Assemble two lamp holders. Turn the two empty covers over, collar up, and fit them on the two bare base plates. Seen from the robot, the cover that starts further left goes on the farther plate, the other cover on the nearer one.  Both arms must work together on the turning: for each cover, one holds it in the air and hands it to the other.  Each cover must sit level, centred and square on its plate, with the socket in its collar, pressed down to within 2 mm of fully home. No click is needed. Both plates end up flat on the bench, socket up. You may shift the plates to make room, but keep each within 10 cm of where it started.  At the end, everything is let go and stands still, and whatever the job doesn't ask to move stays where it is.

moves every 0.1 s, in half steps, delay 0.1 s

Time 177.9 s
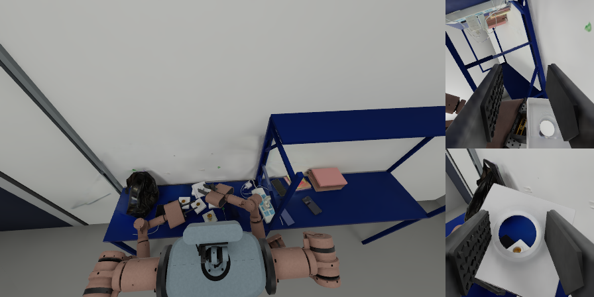C546 R468732386420532550558522578043e557759305 L456769377591498542459471586036e405768276

hold
hold
R508532496497500490490e506502504
R535608488490500465490e526510507
R575682478483502443490e548518507
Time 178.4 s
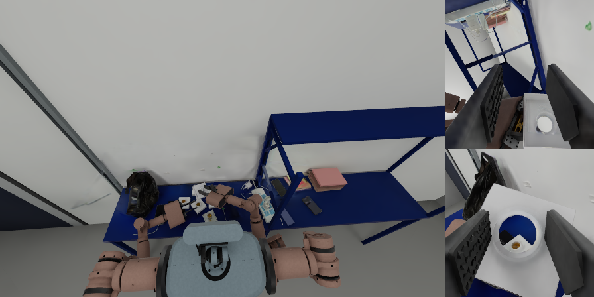C546 R470742384424543549560518578043e560760305 L456769377591498542459471586036e405768276

R618710473480506431490e560522505
R632684474480510437490e556518505
R599616482486508457490e540512504
R545546493495502482490e518504501
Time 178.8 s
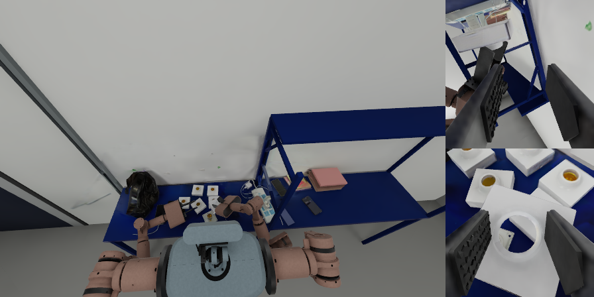C546 R494779379453577543568501573043e568763306 L456769377591498542459471586036e405768276

R510510499
hold
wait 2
R475514491e491502485
R420546465498500502490e468502460
